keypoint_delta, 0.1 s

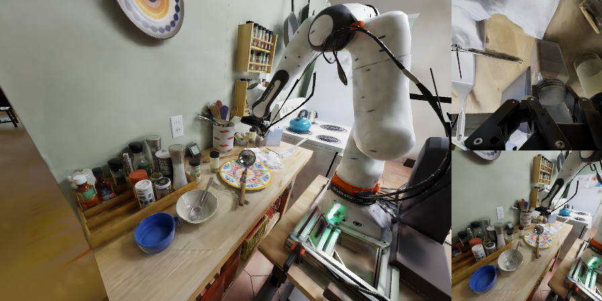R 260 354 984, 33 89 31, -68 0 73, 39. Camera 457, 2 45 89, 100 -5 0

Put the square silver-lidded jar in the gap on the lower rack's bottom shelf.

R500497498474500528527500471
